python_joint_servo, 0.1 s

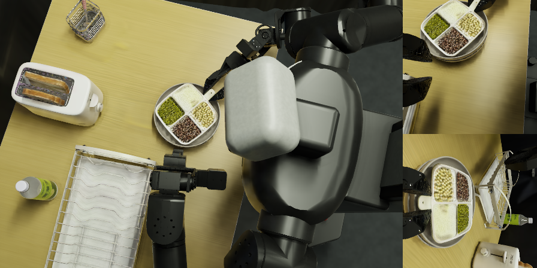R joints 47 -33 -4 -107 -11 -18 40, 229 -184 60, 53 74 -41, 82 -58 0, 23. L joints -31 52 -57 -137 -40 -9 -83, 258 55 157, 5 -28 -96, -15 95 -28, 23. Camera 157 181 1353, 5 -18 -98, -97 -25 0
right.servo_j([0.814, -0.574, -0.065, -1.864, -0.186, -0.317, 0.704])
right.gripper.move(0.023)
left.servo_j([-0.545, 0.915, -1.001, -2.389, -0.690, -0.152, -1.448])
left.gripper.move(0.023)

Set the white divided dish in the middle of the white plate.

right.servo_j([0.817, -0.576, -0.068, -1.870, -0.188, -0.314, 0.704])
right.gripper.move(0.036)
left.gripper.move(0.024)
